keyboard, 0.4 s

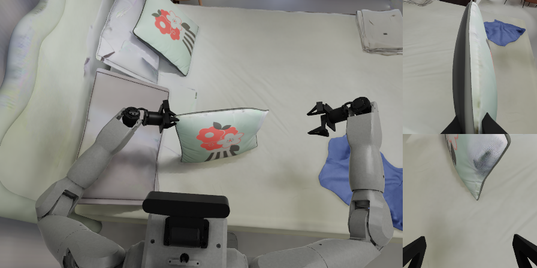R 478 1055 522, -66 75 6, 14 5 99, 89. L -82 1054 534, 92 37 12, 18 -13 -98, 10. Camera 1434, 1 91 41, 100 -1 0

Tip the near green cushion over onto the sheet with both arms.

R> a50 r28 s17 q1 j6 L> d42 r4 s1 i3 e10 j1 x10
